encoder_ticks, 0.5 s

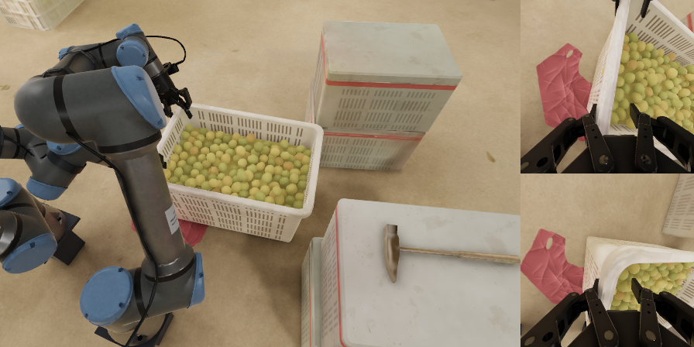R joints -54 -121 -80 -90 73 21, 543 86 282, 0 -46 -89, 52 -76 40, 57. L joints -117 -72 -151 -16 91 -53, 334 5 288, 50 -10 -86, 52 -76 39, 57. Camera 42 -585 1073, 48 32 -82, 56 -83 0
1433,671,1140,1019,2873,2281,57,718,1231,325,1867,3089,1449,57

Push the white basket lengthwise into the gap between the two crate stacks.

1427,678,1136,1015,2867,2279,56,709,1227,330,1875,3087,1443,56
